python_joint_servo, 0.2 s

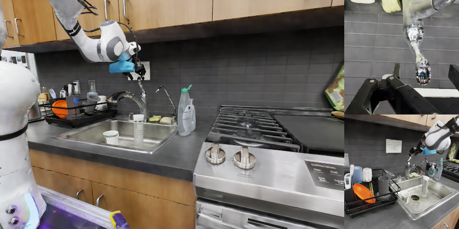R joints 3 0 1 -128 4 174 -4, 686 46 275, 71 5 -70, -8 100 -1, 72. Camera -201 -531 275, 91 37 -21, 37 -93 -1
arm.servo_j([0.052, -0.006, 0.021, -2.233, 0.064, 3.033, -0.078])
arm.gripper.move(0.072)

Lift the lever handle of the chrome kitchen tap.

arm.servo_j([0.042, -0.141, 0.028, -2.367, 0.043, 3.035, -0.051])
arm.gripper.move(0.089)
